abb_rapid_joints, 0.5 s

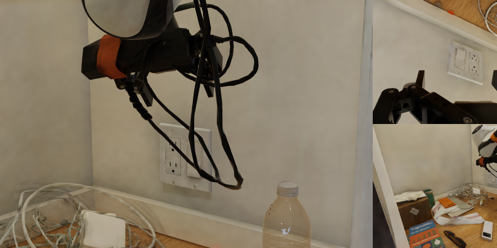R joints -5 32 -7 -86 -42 130 68, 738 -253 282, 19 -60 -78, 83 52 -20, 88. Camera 106 330 428, 71 -67 -21, -69 -73 0
MoveAbsJ [-5.2,31.7,-7.2,-85.9,-42.1,129.7,68.5], vmax, fine, tool0;
g_MoveTo 88.2;

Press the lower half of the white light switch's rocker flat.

MoveAbsJ [-7.1,52.6,-9.2,-68.1,-58.1,138.3,93.5], vmax, fine, tool0;
